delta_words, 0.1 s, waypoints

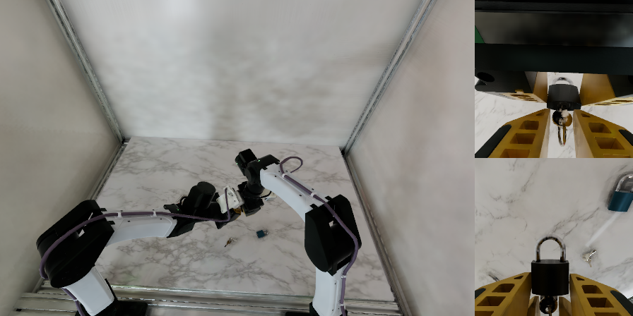R 41 712 412, -20 98 5, 41 13 -90, 32. L 17 706 403, 75 52 41, 41 11 -90, 17. Camera 825, 2 74 67, 100 -2 0

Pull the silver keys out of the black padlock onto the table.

R down 2 cw 1 close 32 L right 0 tipaway 0 close 17
